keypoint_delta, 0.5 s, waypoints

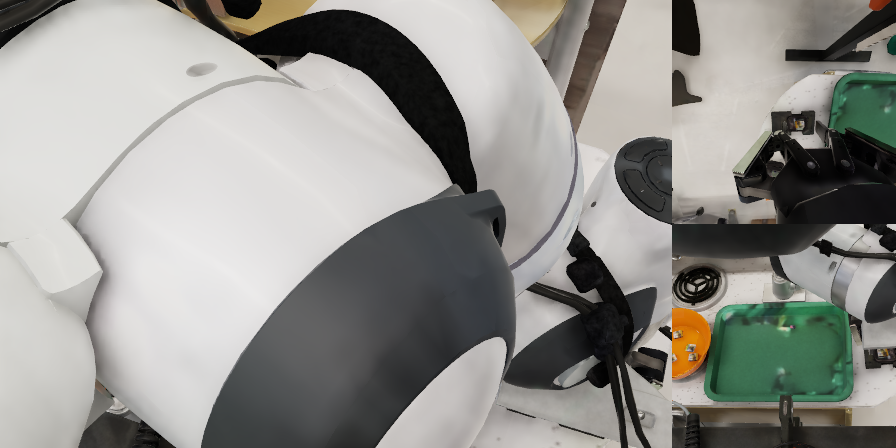R 198 902 326, -1 100 -3, -95 0 30, 54. Camera 954, 0 88 48, 100 0 0

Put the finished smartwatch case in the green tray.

R506500505504501506496500509
